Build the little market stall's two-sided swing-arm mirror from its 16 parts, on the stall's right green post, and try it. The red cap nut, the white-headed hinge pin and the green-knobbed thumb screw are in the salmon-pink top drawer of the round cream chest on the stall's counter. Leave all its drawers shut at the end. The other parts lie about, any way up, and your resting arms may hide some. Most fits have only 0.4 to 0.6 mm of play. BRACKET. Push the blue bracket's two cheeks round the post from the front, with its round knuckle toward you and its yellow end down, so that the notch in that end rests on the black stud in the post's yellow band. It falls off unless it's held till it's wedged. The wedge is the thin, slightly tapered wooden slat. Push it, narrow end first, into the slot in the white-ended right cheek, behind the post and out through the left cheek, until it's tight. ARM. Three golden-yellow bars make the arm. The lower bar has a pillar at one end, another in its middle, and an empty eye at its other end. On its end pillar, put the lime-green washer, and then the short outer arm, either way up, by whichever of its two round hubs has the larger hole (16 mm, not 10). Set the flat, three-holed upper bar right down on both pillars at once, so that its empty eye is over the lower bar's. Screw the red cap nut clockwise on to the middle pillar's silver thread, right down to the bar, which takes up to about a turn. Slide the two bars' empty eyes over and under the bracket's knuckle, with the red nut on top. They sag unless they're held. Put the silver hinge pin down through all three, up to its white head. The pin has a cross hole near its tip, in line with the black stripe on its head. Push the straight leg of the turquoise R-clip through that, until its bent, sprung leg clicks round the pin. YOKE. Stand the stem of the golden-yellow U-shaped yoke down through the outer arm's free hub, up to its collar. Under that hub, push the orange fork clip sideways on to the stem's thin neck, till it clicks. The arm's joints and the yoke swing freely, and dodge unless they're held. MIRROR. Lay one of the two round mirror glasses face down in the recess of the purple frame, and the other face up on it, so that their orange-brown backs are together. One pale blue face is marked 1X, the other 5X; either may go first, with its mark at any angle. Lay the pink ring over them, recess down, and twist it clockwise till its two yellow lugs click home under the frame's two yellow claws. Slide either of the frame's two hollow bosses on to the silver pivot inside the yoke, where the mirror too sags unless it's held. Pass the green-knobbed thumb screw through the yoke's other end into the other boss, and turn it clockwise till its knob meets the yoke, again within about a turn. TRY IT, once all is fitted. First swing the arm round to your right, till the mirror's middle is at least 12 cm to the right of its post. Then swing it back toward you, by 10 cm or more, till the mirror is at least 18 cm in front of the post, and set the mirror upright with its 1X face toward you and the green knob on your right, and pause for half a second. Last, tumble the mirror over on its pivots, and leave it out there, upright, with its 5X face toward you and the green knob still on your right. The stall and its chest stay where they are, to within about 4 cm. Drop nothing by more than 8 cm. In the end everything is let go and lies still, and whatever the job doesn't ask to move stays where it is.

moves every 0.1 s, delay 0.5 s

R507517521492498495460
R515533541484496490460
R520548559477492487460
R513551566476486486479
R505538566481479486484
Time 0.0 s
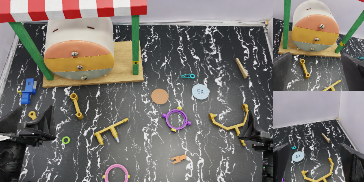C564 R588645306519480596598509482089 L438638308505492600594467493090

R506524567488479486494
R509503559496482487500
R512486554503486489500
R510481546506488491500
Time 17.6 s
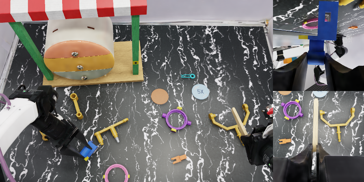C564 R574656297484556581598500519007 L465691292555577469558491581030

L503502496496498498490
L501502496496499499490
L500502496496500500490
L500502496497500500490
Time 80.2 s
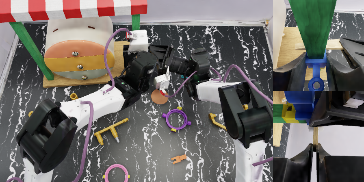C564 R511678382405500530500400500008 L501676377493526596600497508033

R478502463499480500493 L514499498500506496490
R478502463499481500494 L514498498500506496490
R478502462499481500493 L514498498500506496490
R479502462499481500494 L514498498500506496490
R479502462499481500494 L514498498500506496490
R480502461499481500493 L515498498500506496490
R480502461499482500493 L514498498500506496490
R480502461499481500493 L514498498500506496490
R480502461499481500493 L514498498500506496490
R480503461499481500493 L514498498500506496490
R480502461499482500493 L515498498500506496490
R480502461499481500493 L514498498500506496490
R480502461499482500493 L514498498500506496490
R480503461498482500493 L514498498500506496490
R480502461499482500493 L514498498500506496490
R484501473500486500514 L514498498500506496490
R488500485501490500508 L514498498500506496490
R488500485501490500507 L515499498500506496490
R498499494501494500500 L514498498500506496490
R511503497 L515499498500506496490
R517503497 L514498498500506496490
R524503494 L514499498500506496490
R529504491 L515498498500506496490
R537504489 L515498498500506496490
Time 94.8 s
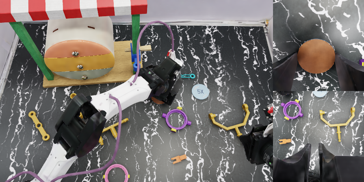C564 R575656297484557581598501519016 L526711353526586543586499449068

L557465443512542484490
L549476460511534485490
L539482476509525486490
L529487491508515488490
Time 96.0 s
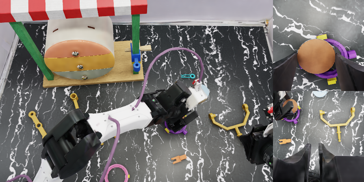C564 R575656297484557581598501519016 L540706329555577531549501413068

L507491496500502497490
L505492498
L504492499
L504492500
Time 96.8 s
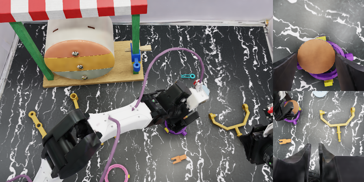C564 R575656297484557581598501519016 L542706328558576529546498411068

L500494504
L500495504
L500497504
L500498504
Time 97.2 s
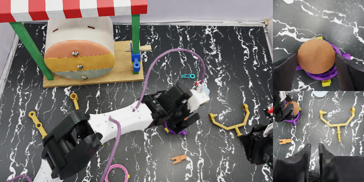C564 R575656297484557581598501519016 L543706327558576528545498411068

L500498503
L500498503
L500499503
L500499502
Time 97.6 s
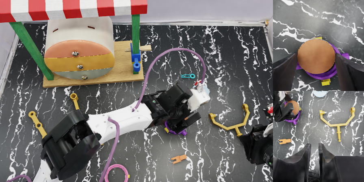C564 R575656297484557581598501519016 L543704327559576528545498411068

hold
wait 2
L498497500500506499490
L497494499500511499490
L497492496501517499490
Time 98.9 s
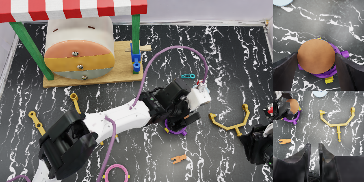C564 R575656297484557581598501519016 L543701328563574523535500406068

L494512486497523501490
L494517486496521501490
L494523487495515502490
L494527489494511503490
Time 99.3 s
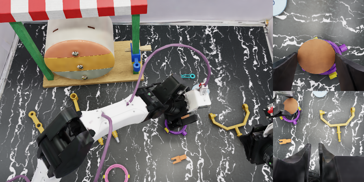C564 R575656297484557581598501519016 L543699326568572510512502401068

L494528490494507504490
L494528491493505504490
L494527492493504504490
L494527492493503504490
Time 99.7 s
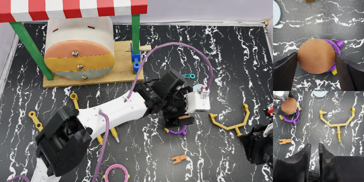C564 R575656297484557581598501519016 L543697325571571501496505400068

L494527492493503504490
L494527492493503504490
L493525493493503504490
L494516494495502503490
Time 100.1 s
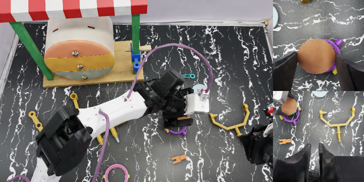C564 R575656297484557581598501519016 L543697324571570498492506401068

L496506496497501501490
L499499498
L500498498
hold
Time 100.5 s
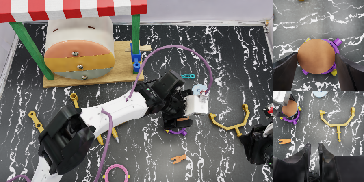C564 R575656297484557581598501519016 L542702323569572494490502401068

hold
hold
L500500497
L501502494501500501490
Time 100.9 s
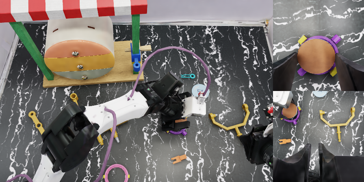C564 R575656297484557581598501519016 L541704323568573491489499401068

L501504494
L501505495
L501505498
L502505499
L501504501
L500504503
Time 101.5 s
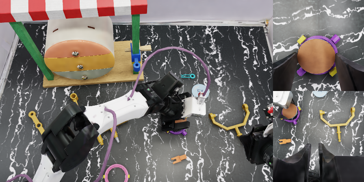C564 R575656297484557581598501519016 L541704322568573491489498401068

L498504502
L498503502
L499502501
L498501501
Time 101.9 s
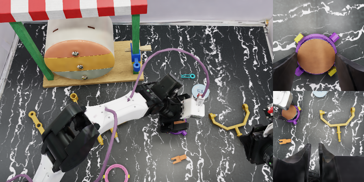C564 R575656297484557581598501519016 L540706322567573490489498401068

L499500501
hold
hold
hold
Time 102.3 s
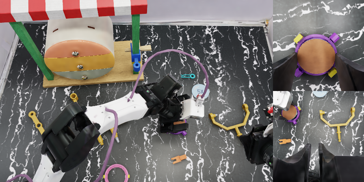C564 R575656297484557581598501519016 L540707321568573490488498401068

L500498502
L501497502
L500497502
L500497501
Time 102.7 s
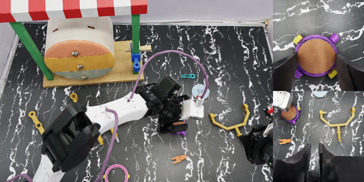C564 R575656297484557581598501519016 L539707321567573490488498401068

L500497501500499500514
L500497500499500500512
L500496500499500500511
L500497500
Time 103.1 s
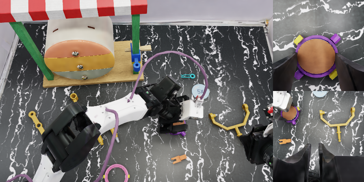C564 R575656297484557581598501519016 L540708321568573491488498401068

L500491500
L500486500
L500478500
L502471501
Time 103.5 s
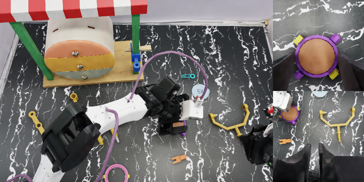C564 R575656297484557581598501519016 L540708321568573491488498401079

L503466501
L503465501
L502475500
L501486499
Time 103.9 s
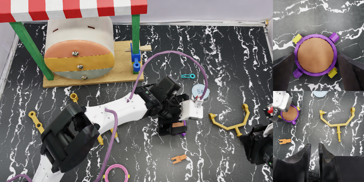C564 R575656297484557581598501519016 L539707321567574490488498401079

L500495498
hold
L501498499
L502498500
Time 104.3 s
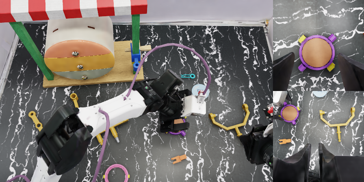C564 R575656297484557581598501519016 L540697321568572491488499401079

L502498501
L503498501
hold
L501503499
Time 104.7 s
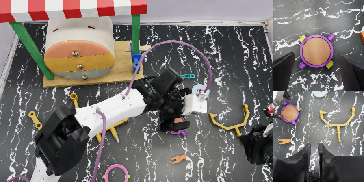C564 R575656297484557581598501519016 L539696321568573490488498401079

L500505499
L500505498
L500505499
L500505499
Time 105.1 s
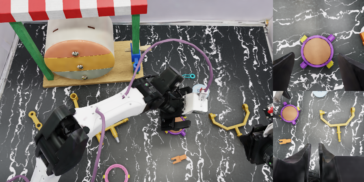C564 R575656297484557581598501519016 L540695321568573491488499401079

L500504499
L500504499
L500504499
L500504499
L500504499
L500504499
L500503499
L500502499
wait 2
R496514520494502499540 L477491495501491500500
R491529540487504499540 L454483490501481499500
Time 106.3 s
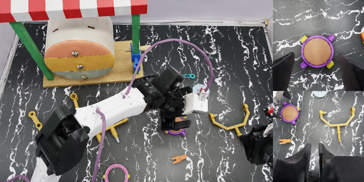C564 R575656297484557581598501519016 L540695321568573491488498401079

R488542559482506498540 L433473485503473499500
R487550569479508498536 L429453494508467495500
R490546571482510498531 L435444503512465492500
R489539571486510498517 L434451503511464493500
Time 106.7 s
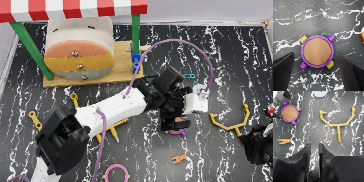C564 R575656297485557581598501518027 L539696321568573491489498401079

R486531573488509498500 L430463499508463496500
R484524576490509498500 L426471496506463497500
R483527575489508498500 L423473494505463498500
R484533570486509498500 L420475491504463498500
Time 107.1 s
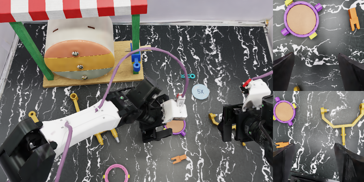C564 R572674314488579560599503515088 L517689313567574506513496401079

R486537565484509498500 L419477489503462499500
R488539561481509497500 L417481486502462500500
R492526535485506497500 L415485485501462501500
R496513509489504498500 L414488483500463501500
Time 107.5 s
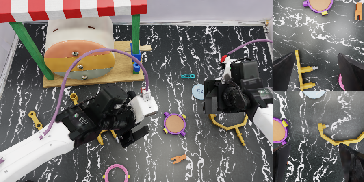C564 R569687336495589544600503507089 L498677310566568532543500410079

R500501486492503498500 L414491482499463501500
R500494486495502498500 L415492480498464501500
R499493491497502499500 L417489480499465501500
R499493493 L419482480501466500500
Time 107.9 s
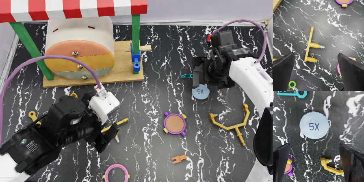C564 R566698358498594534600503500089 L479666307558562553567501426079

R498493495 L446485485501478500500
R497492498 L474491488501491501500
R497493500 L499498492500504502500
R498494501 L503499496500505503500
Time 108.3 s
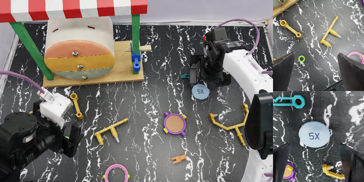C564 R566702359499596527600502497089 L451659303534558574591499459079

R499496501 L500497498502503503500
R500497501 L498496500503502503500
R501498501 L497495501503501503500
L498495501503500502500
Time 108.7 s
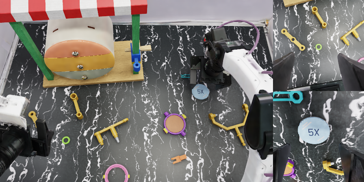C564 R566701358500597524600501496089 L437656300518558580598496481079

L498496501
L498497501
L498497502
L498498502
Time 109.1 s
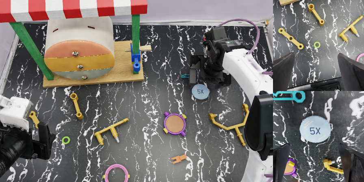C564 R566700358500597525600501496089 L438656299520558579597498477079

L498498502
L499499502
L500499502
hold
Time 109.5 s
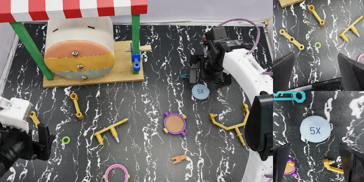C564 R566700358500597526600501496089 L437656299520557580597499477079

hold
hold
hold
hold
